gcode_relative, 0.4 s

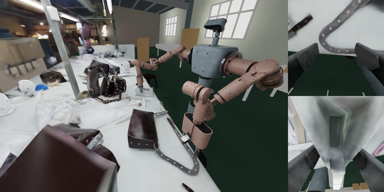R 453 -423 61, -13 6 -99, -41 -91 0, 55. L 428 433 109, 2 2 -100, 2 -100 -2, 82. Camera 769 747 652, -24 -84 -48, -96 28 -1

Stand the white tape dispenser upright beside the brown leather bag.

T1 G91 G1 X0.7 Y-1.7 Z70.1 A0.0 B0.0 C0.0 S13.7
